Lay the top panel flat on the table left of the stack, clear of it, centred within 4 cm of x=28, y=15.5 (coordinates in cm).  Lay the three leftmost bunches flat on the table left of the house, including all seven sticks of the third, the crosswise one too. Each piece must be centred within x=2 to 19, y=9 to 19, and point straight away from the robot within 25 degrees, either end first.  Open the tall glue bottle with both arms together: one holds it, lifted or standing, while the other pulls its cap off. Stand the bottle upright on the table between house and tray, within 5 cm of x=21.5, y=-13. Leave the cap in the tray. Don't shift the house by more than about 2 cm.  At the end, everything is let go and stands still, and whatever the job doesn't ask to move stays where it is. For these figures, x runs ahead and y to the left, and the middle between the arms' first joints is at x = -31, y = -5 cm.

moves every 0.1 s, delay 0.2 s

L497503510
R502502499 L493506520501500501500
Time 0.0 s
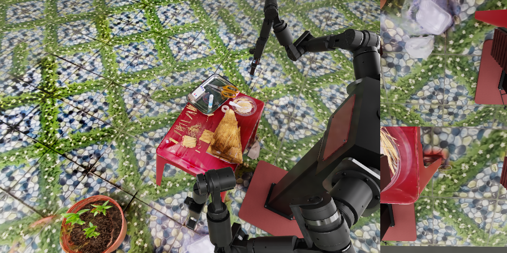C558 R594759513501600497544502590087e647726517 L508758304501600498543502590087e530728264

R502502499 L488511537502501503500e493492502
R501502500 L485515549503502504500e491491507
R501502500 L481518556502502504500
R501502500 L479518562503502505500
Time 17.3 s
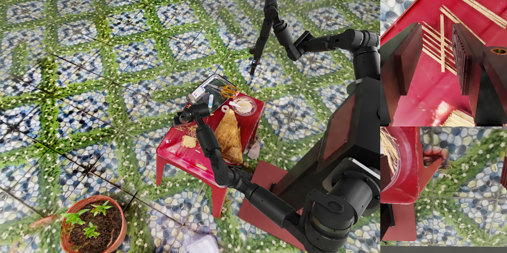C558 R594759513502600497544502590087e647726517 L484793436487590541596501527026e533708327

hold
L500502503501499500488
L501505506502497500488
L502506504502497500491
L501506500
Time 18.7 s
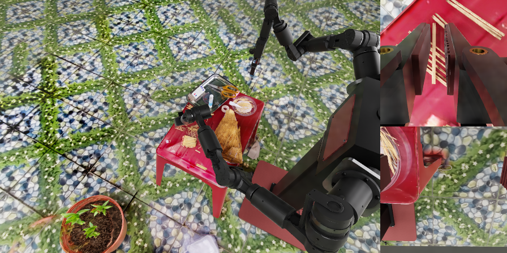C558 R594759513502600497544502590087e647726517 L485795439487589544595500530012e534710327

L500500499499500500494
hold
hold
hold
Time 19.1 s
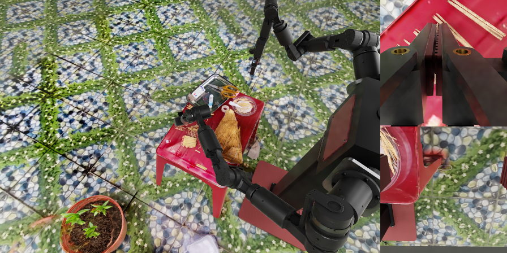C558 R594759513502600497544502590087e647726517 L485795439486589544595500530001e535710328

L500496500
L500493500
L500486500
L500480500
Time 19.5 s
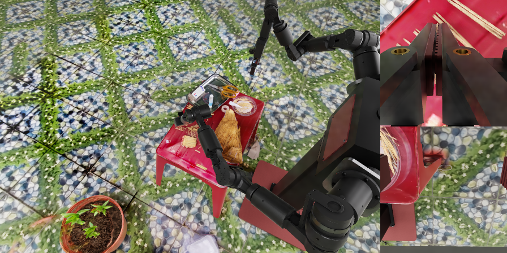C558 R594759513502600497544502590087e647726517 L486795439487589543595500530001e534709328

L499486500
L499495500
hold
hold
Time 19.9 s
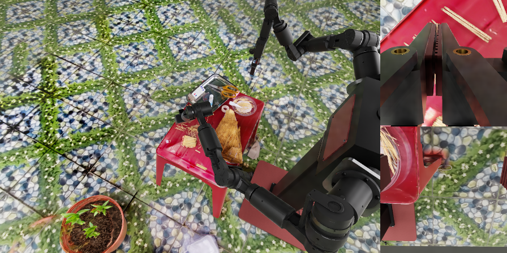C558 R594759513502600497544502590087e647726517 L486790439487589544596500529001e533709326

hold
L504496493
L508492487
L516492472500496500500
L522494459500491500500
L528499449500487501500
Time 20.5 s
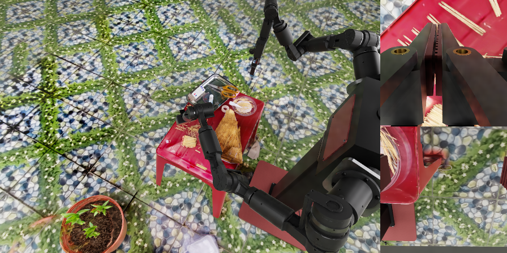C558 R594759513502600497544502590087e647726517 L490786434486589544594498533001e532714319

L531501445500484501500
L533503443499484501500
L533503443499484501500
L534503443499484500500
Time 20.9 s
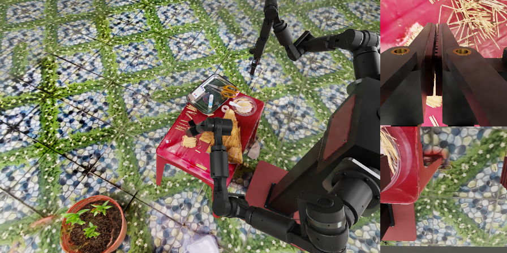C558 R594759513502600497544502590087e647726517 L502785413476589539584499555001e533726301

L535503443500483500500
L535502444500483500500
L535502445499483500500
L534504447499483500500
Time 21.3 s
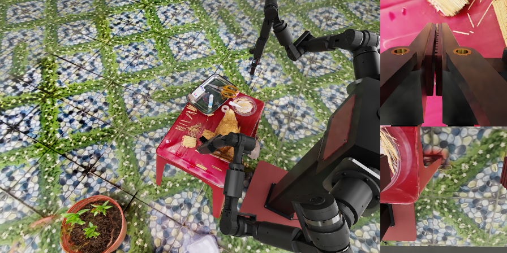C558 R594759513502600497544502590087e647726517 L514786389466589531566499575001e541736288

L534507448500485500500
L526517461500490500500
L518526474499495500500e526512476
L509523486e520508483
